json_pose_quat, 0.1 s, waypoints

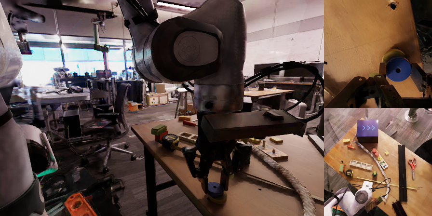R 344 -145 26, 1 -1 -100, -85 52 -1, 35. Camera 69 -308 265, 62 75 -22, 77 -64 -3
{"arm": {"position": [0.344, -0.145, 0.026], "rotation": [0.003, -0.488, 0.873, -0.005], "gripper": 0.035}}

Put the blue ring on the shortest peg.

{"arm": {"position": [0.342, -0.144, 0.026], "rotation": [0.003, -0.487, 0.873, -0.002], "gripper": 0.026}}
